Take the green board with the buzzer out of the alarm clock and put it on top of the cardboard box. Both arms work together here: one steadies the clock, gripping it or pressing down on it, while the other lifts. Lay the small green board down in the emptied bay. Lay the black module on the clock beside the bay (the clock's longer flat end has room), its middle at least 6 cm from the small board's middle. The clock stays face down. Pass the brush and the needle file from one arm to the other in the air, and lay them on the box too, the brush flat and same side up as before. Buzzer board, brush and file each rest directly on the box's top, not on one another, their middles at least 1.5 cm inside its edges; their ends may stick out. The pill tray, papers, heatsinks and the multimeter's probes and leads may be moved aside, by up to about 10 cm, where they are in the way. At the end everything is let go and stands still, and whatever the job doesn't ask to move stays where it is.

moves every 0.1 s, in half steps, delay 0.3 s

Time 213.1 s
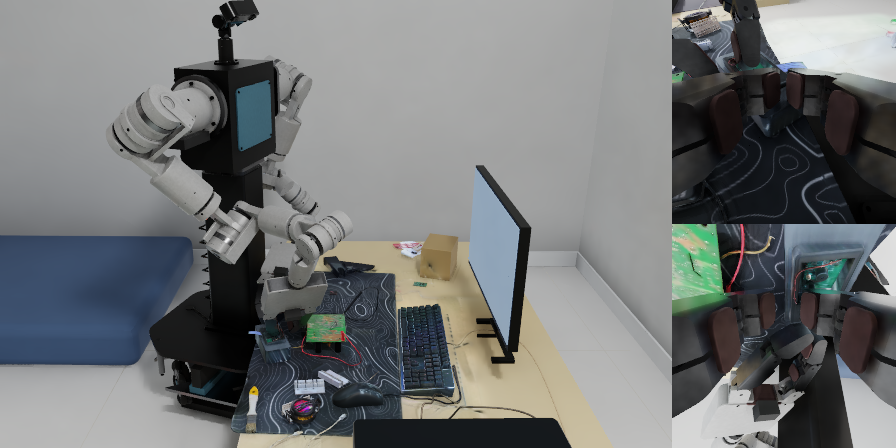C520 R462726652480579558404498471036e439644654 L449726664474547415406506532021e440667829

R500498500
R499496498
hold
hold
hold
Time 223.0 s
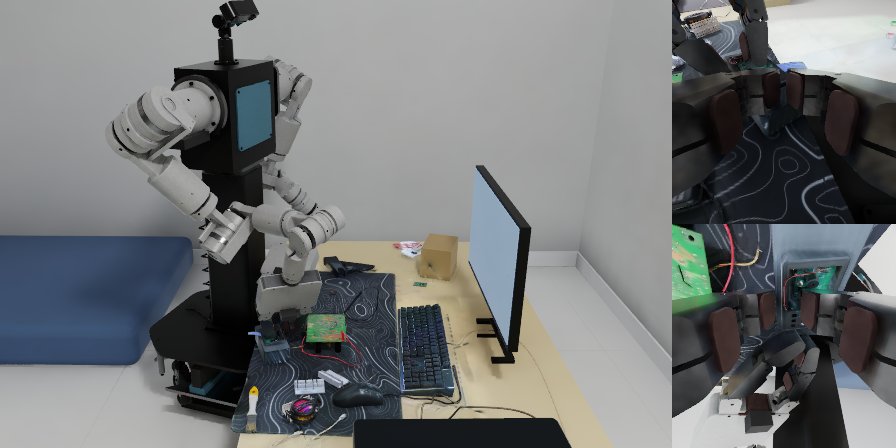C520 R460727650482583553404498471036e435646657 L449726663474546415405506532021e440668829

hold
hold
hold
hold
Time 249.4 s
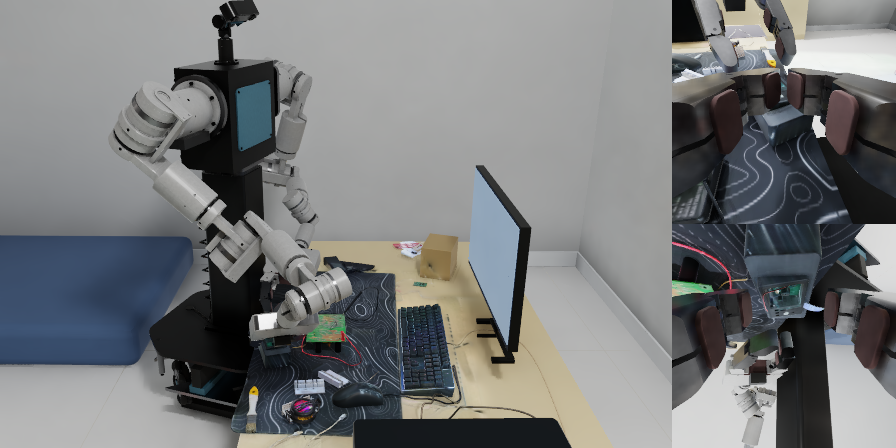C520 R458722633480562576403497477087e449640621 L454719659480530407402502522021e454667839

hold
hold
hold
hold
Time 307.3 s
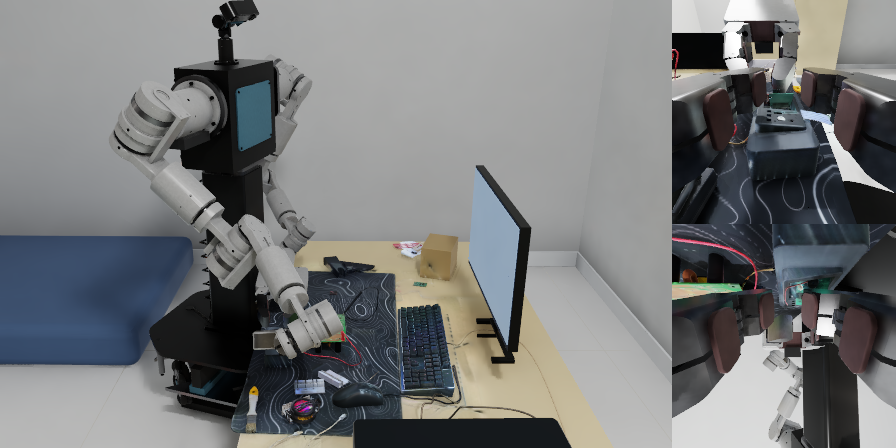C520 R466723638491546588400496492040e449638608 L458719650501508400400502499050e430666823

hold
hold
hold
hold
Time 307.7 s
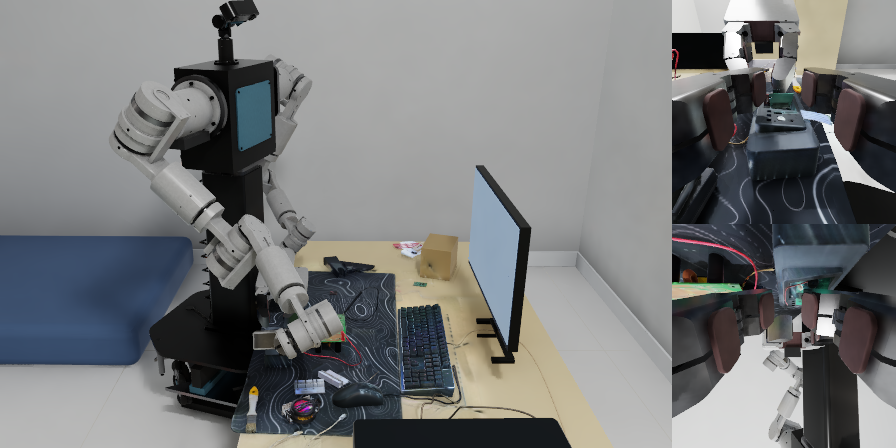C520 R466723638491546588400496492040e449638608 L458719650501508400400502499049e430666823

hold
hold
hold
hold
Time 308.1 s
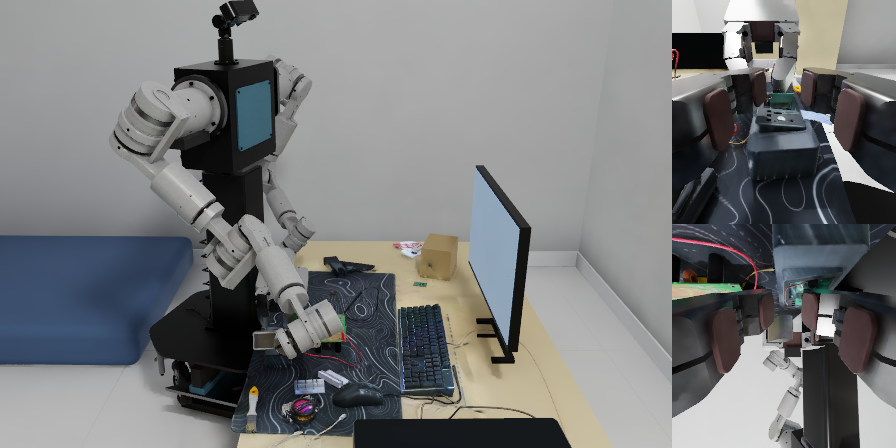C520 R466723638491546588400496492040e449638608 L458719650501508400400502499050e430666823

hold
hold
hold
hold
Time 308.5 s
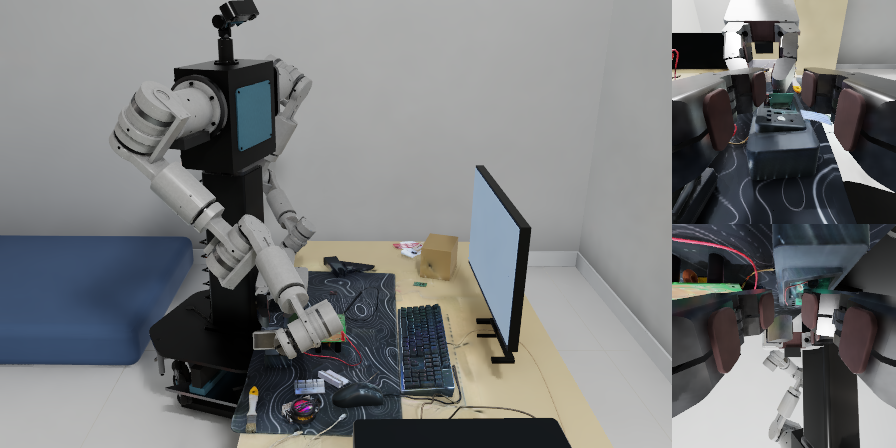C520 R466723638491546588400496492040e449638608 L458719650501508400400502499049e430666823

hold
hold
hold
hold
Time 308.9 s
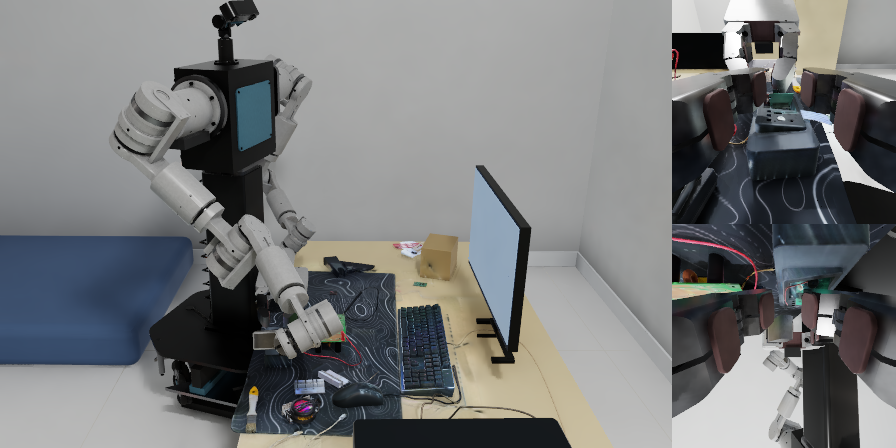C520 R466723637491546588400496492040e449638608 L458719650501508400400502499050e430666823

hold
hold
hold
hold
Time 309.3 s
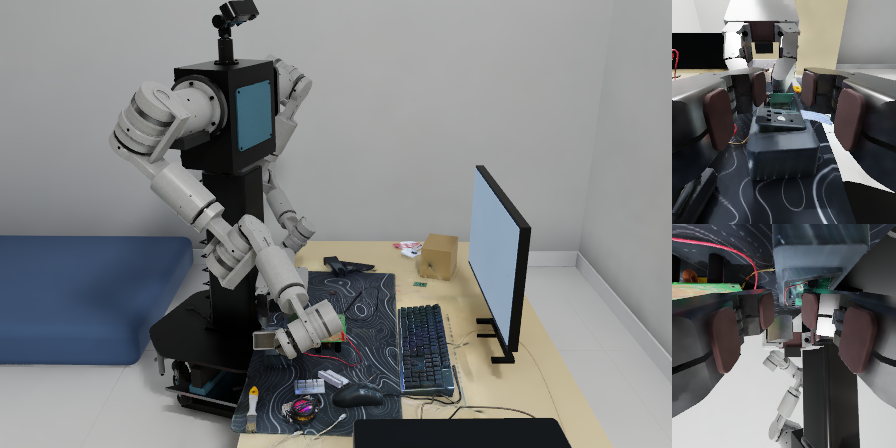C520 R466723637491546588400496492040e449638608 L458719650501508400400502499049e430666823

hold
hold
hold
hold
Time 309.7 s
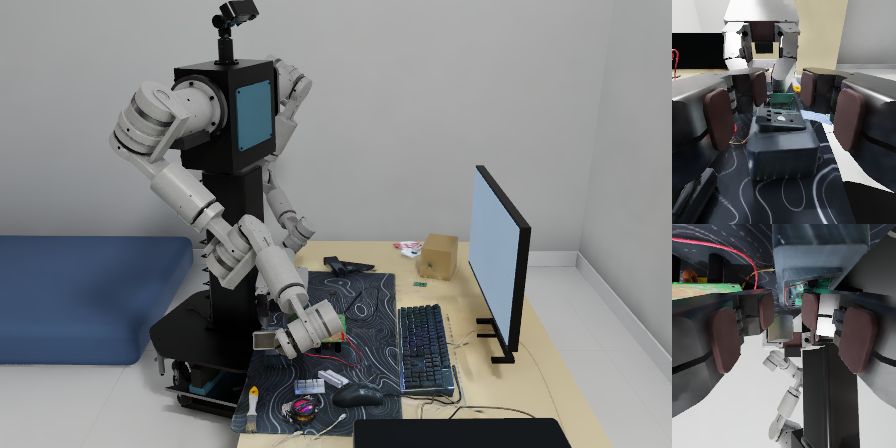C520 R466723637491546588400496492040e449638608 L458719650501508400400502499050e430666823

hold
hold
hold
hold
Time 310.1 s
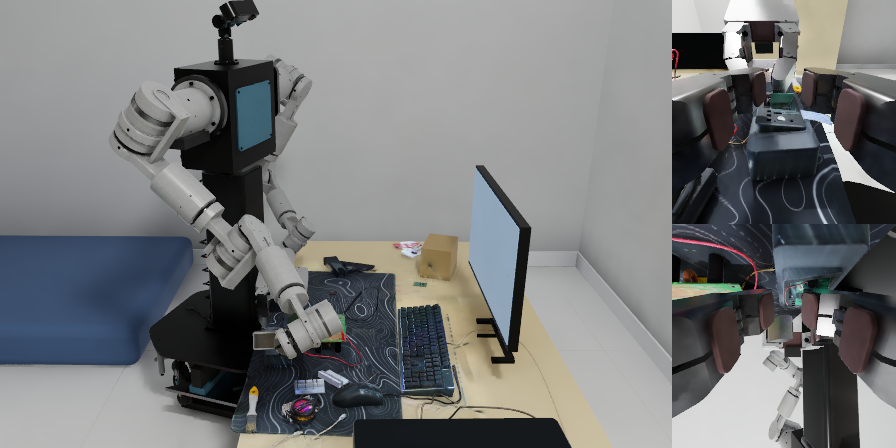C520 R466723637491546588400496492040e449638608 L458719650501508400400502499049e430666823

hold
hold
hold
hold
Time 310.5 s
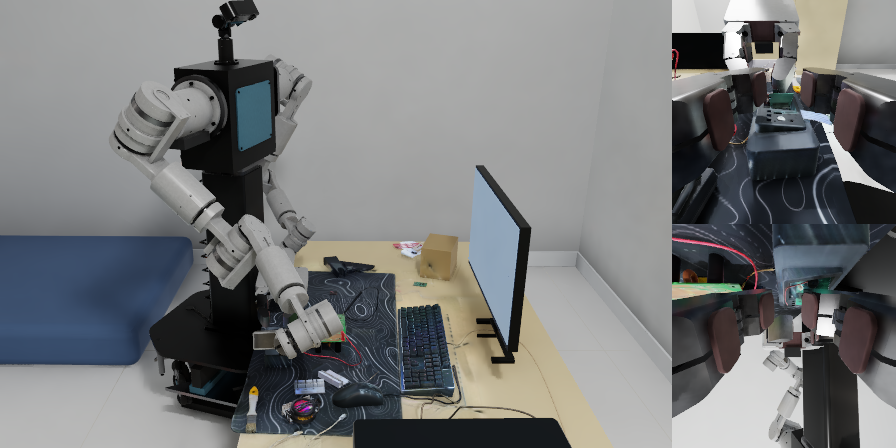C520 R466723637491546588400496492040e449638608 L458719650501508400400502499050e430666823

hold
hold
hold
hold
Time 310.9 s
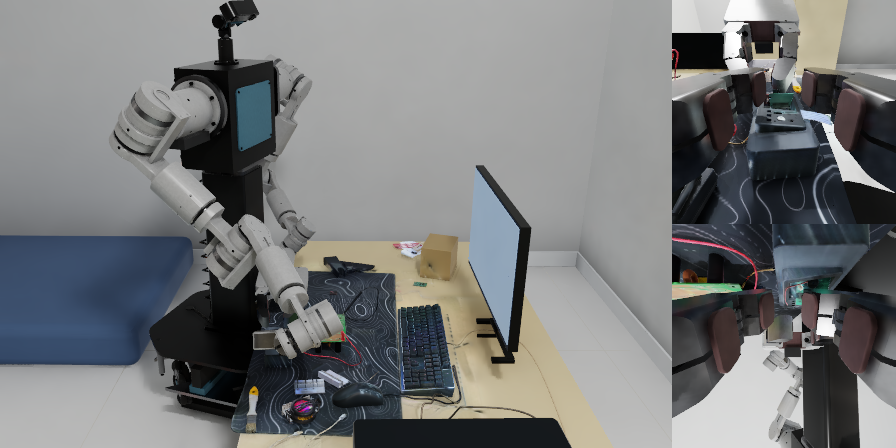C520 R466723637491546588400496492040e449638608 L458719650501508400400502499049e430666823

hold
L500502494
L500504489499500498500
L501504485497498497500
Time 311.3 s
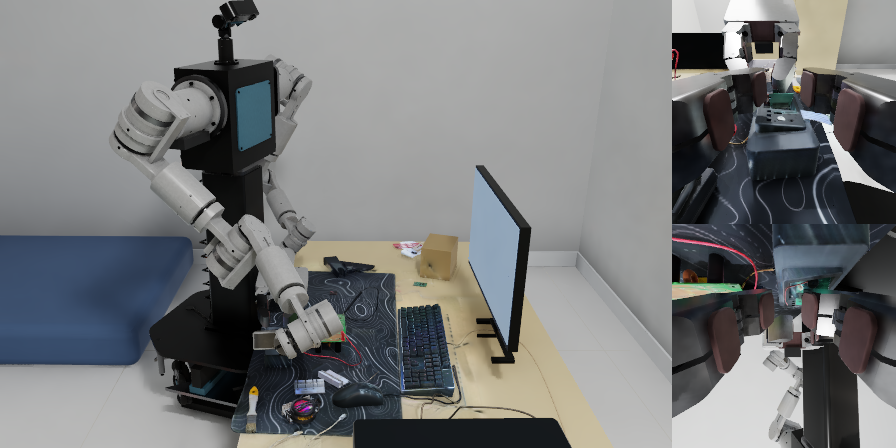C520 R466723637491546588400496492040e449638608 L458719650501508400400502499049e430666823

L502504482
L504504482497500497500e512504481
L502504482e519504481
L503506484499500496500
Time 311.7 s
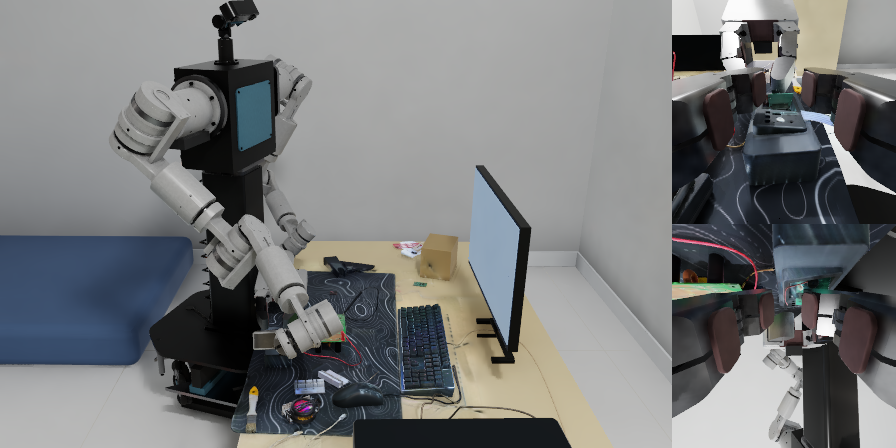C520 R466723637491546588400496492040e449638608 L458720648502507400400504499049e430665820

L502504487
L503502490
L501500497
hold
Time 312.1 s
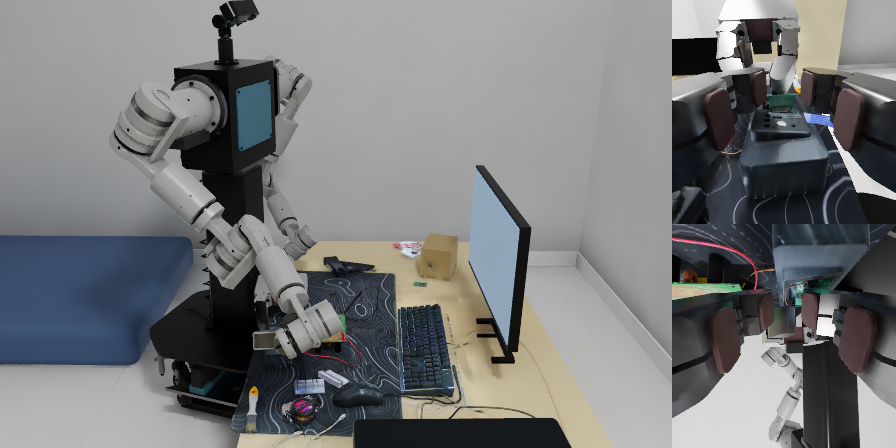C520 R466723637491546588400496492040e449638608 L458721644502505400400506499050e432666815

hold
hold
hold
hold
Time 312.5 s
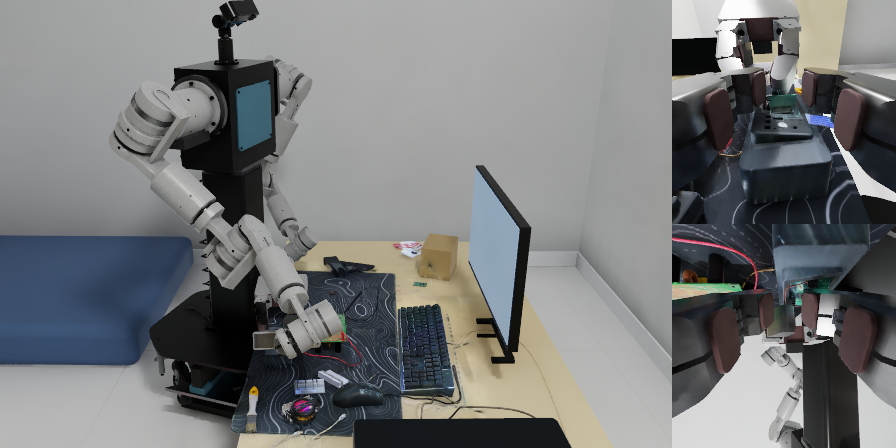C520 R466723637491546588400496492040e449638608 L458721644502505400400506499049e432666814

hold
hold
hold
hold
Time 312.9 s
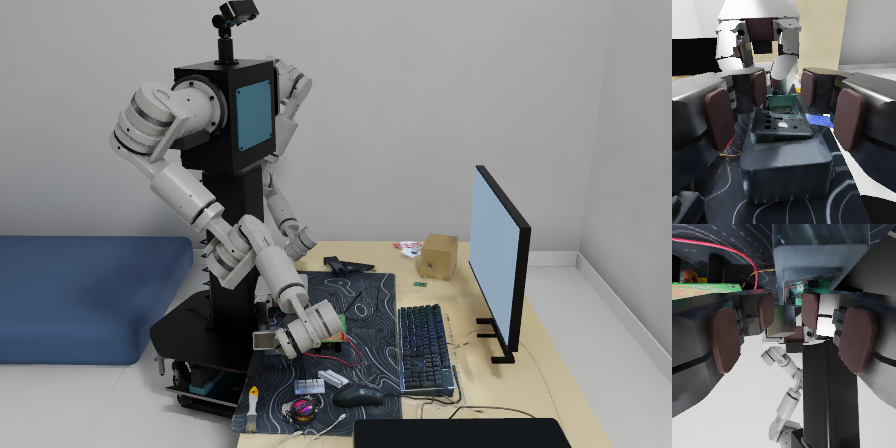C520 R466723637491546588400496492040e449638608 L458721644502505400400506499050e432666814

hold
hold
hold
hold
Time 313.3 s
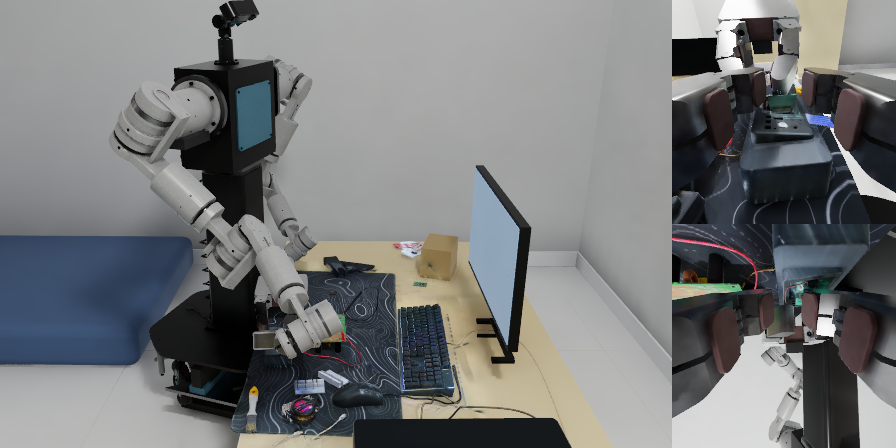C520 R466723637491546588400496492040e449638608 L458721644502505400400506499049e432666814

hold
hold
hold
hold
